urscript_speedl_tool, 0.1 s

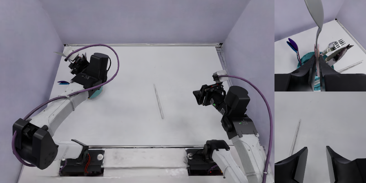R 289 645 371, -33 35 88, 94 7 32, 36. L -278 592 466, -79 18 59, 54 -25 80, 8. Camera 857, 0 87 50, 100 0 0

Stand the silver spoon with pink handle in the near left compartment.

speedl(in_tool([0.010, 0.010, -0.005, -0.03, 0.02, -0.01]), a=5) # right
rq_move(153) # right
speedl(in_tool([-0.007, 0.002, 0.000, 0.01, 0.00, 0.04]), a=5) # left
rq_move(255) # left
